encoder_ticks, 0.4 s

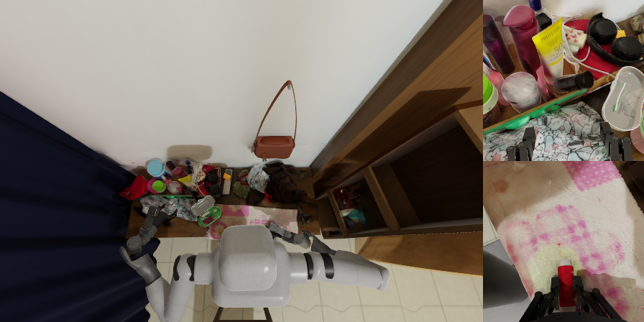R joints -24 65 -47 -116 15 7 5, 156 -112 15, 29 65 -70, 91 -41 0, 16. L joints 45 18 -58 -119 -14 29 -68, 261 429 200, 74 -33 -58, -39 -92 3, 72. Camera 79 17 1323, 37 1 -93, -2 -100 -2
1781,2782,1516,723,2222,2132,2108,16,2559,2258,1383,695,1885,2374,1273,72

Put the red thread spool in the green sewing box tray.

1775,2799,1521,703,2232,2138,2102,9,2559,2258,1383,695,1885,2374,1273,72
